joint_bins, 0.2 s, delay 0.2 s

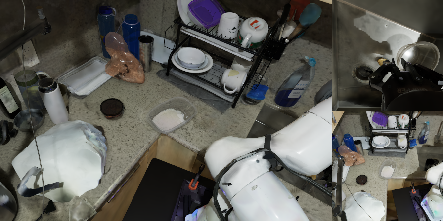R joints -41 57 -7 -95 0 147 -138, 408 -475 -94, -14 0 -99, -99 -4 14, 30. Camera -264 151 855, 64 14 -76, 32 -94 9

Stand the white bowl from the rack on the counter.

129 104 127 113 126 119 127 88
